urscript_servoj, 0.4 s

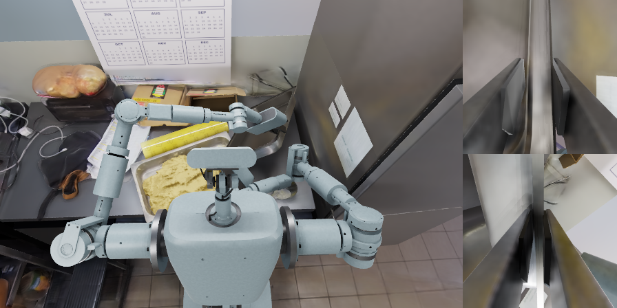R joints -14 103 2 -110 -28 141 -55, 417 -99 279, 88 -35 -31, 46 56 69, 8. L joints -49 104 23 -77 -111 29 -88, 495 -243 332, 22 -64 -73, -8 -76 64, 22. Camera -198 -9 1271, 52 -2 -85, -2 -100 1
servoj([-0.2425, 1.8006, 0.0391, -1.9182, -0.4939, 2.4549, -0.9519]) # right
rq_move(231) # right
servoj([-0.8594, 1.8160, 0.3975, -1.3361, -1.9460, 0.4983, -1.5338]) # left
rq_move(190) # left

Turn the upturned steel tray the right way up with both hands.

servoj([-0.2572, 1.7962, 0.0484, -1.9295, -0.5100, 2.4568, -0.9141]) # right
rq_move(255) # right
servoj([-0.8526, 1.8571, 0.3894, -1.2898, -1.9655, 0.5495, -1.5071]) # left
rq_move(255) # left
